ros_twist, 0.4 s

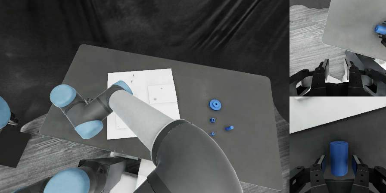R 274 323 35, 0 1 -100, -100 0 0, 46. L 164 506 268, 0 0 -100, 26 -96 0, 29. Camera 143 26 758, 37 7 -93, 18 -98 0

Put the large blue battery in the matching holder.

right_twist: {linear: {x: 0.001, y: 0.001, z: 0.000}, angular: {x: 0.00, y: 0.00, z: 0.00}}
right_gripper: {position: 0.046}
left_twist: {linear: {x: 0.000, y: 0.000, z: 0.000}, angular: {x: 0.00, y: 0.00, z: 0.00}}
left_gripper: {position: 0.029}
